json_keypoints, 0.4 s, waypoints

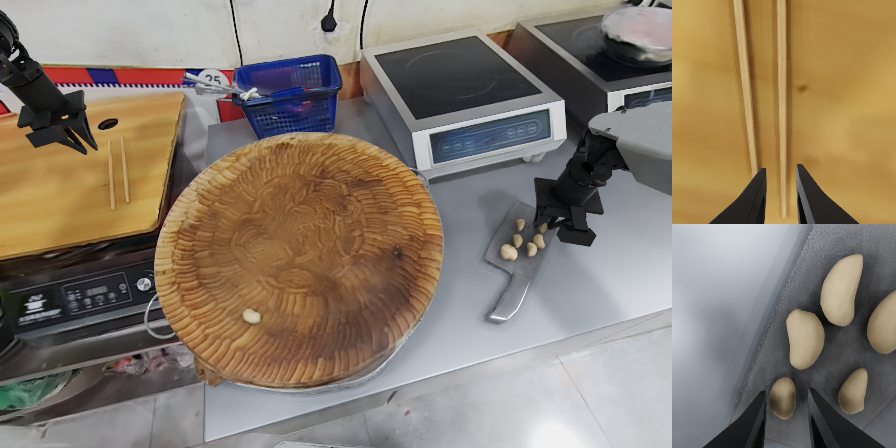R 587 -380 24, -1 -1 -100, 19 98 -1, 25. L 641 544 176, 0 0 -100, -50 87 0, 18. Camera 198 -15 555, 57 9 -81, 7 -100 -6
{"right": {"points": [588.4, -378.1, 144.4, 583.0, -401.9, 24.7, 591.8, -357.5, 24.1]}, "left": {"points": [641.2, 544.1, 295.6, 631.2, 560.4, 175.7, 650.0, 527.8, 175.6]}}

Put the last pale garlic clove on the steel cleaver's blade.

{"right": {"points": [587.6, -357.6, 210.3, 582.7, -381.1, 90.4, 591.9, -335.5, 90.1]}, "left": {"points": [641.0, 544.2, 295.7, 630.9, 561.0, 175.7, 650.0, 527.7, 175.6]}}
